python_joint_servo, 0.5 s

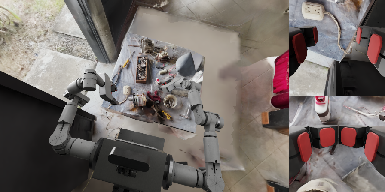R joints -8 96 103 16 5 46 -47, 684 -102 29, 31 30 -90, 71 -71 0, 1. L joints -153 -74 136 -106 -69 123 -3, 415 289 189, 3 -10 -99, -95 -31 0, 106. Camera 128 -36 1303, 30 7 -95, 23 -97 0
right.servo_j([-0.148, 1.674, 1.803, 0.284, 0.080, 0.803, -0.816])
right.gripper.move(0.001)
left.servo_j([-2.667, -1.299, 2.381, -1.844, -1.199, 2.139, -0.060])
left.gripper.move(0.106)

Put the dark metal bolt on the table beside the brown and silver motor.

right.servo_j([-0.099, 1.720, 1.726, 0.338, 0.053, 0.779, -0.554])
right.gripper.move(0.000)
